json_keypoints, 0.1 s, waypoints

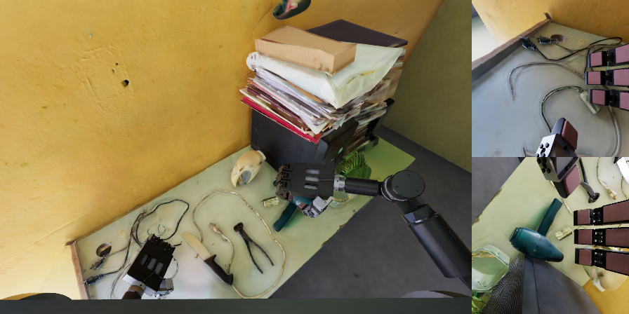R 542 -217 220, -44 60 -67, 89 37 -25, 45, tips -24 92 160, -33 137 165, -34 159 141, -33 178 114. L 343 307 46, 12 -43 -89, -80 -58 17, 71, tips -25 -97 158, -10 -166 176, -20 -192 155, -19 -211 126. Base. Camera 110 -1 948, 67 0 -75, 0 -100 0
{"right": {"points": [594.1, -289.0, 300.2, 512.6, -229.4, 227.8, 570.4, -205.4, 211.4], "thumb": [-23.6, 92.1, 159.9], "index": [-32.8, 136.9, 164.8], "middle": [-33.8, 159.2, 141.3], "ring": [-32.8, 177.8, 114.4]}, "left": {"points": [328.4, 359.5, 152.7, 306.7, 281.4, 53.3, 379.1, 333.6, 37.7], "thumb": [-25.3, -97.0, 158.5], "index": [-9.7, -165.9, 175.5], "middle": [-20.4, -192.1, 154.6], "ring": [-18.7, -211.3, 126.4]}, "base": [0.0, 0.0, 0.000]}

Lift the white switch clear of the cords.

{"right": {"points": [594.9, -288.9, 300.4, 513.8, -229.2, 227.8, 570.9, -205.5, 211.6], "thumb": [-23.3, 91.6, 161.2], "index": [-33.0, 137.1, 165.0], "middle": [-34.0, 158.8, 141.0], "ring": [-32.3, 178.9, 115.3]}, "left": {"points": [322.3, 379.2, 152.5, 289.6, 305.1, 53.1, 368.4, 345.8, 37.6], "thumb": [-24.9, -97.5, 157.6], "index": [-10.6, -166.3, 175.9], "middle": [-20.8, -191.7, 154.4], "ring": [-18.2, -211.9, 126.8]}}
